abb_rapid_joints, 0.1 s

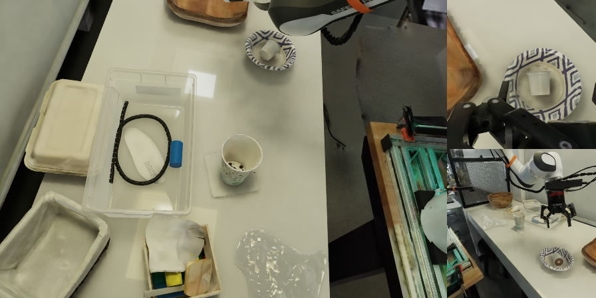R joints -33 27 -5 -106 -41 124 -57, 420 -478 172, -37 -44 -82, -73 69 -4, 88. Camera 631 216 751, -13 -46 -88, -99 -1 15
MoveAbsJ [-32.8,27.4,-5.5,-106.1,-41.0,124.5,-56.9], vmax, fine, tool0;
g_MoveTo 88.0;

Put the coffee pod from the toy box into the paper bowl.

MoveAbsJ [-33.3,27.2,-4.7,-106.4,-38.9,123.8,-59.1], vmax, fine, tool0;
g_MoveTo 87.9;
